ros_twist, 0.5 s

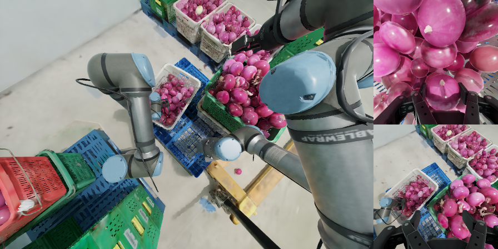R 371 -324 1056, 47 1 -88, 3 -100 0, 88. L 428 102 362, 0 0 -100, -100 -10 0, 69. Camera 56 -33 1381, 19 -9 -98, -15 -99 7

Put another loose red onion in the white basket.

right_twist: {linear: {x: 0.000, y: 0.000, z: 0.000}, angular: {x: 0.00, y: 0.00, z: 0.00}}
right_gripper: {position: 0.088}
left_twist: {linear: {x: 0.000, y: 0.000, z: -0.009}, angular: {x: 0.00, y: 0.00, z: 0.00}}
left_gripper: {position: 0.029}
